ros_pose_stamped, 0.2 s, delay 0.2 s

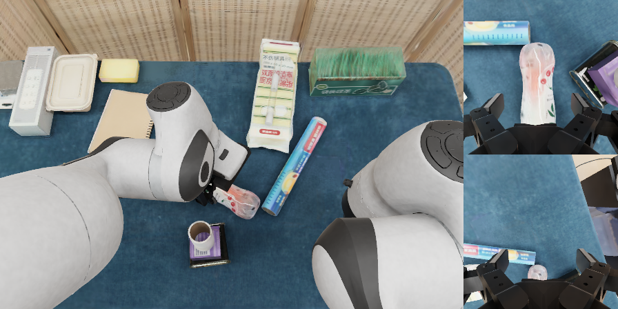R 333 -235 264, -1 1 -100, -93 38 1, 85. L 444 -17 118, -12 -23 -97, -86 51 -1, 85. Camera 222 -34 865, 37 0 -93, 1 -100 1
right_pose: {position: {x: 0.3329, y: -0.2354, z: 0.2638}, orientation: {x: 0.557, y: -0.830, z: -0.005, w: 0.001}}
right_gripper: {position: 0.0849}
left_pose: {position: {x: 0.4444, y: -0.0167, z: 0.1177}, orientation: {x: 0.492, y: -0.860, z: 0.070, w: 0.112}}
left_gripper: {position: 0.0847}

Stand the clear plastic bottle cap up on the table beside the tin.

right_pose: {position: {x: 0.3329, y: -0.2354, z: 0.2638}, orientation: {x: 0.558, y: -0.830, z: -0.004, w: 0.000}}
right_gripper: {position: 0.0850}
left_pose: {position: {x: 0.4481, y: -0.0142, z: 0.1183}, orientation: {x: 0.498, y: -0.859, z: 0.059, w: 0.106}}
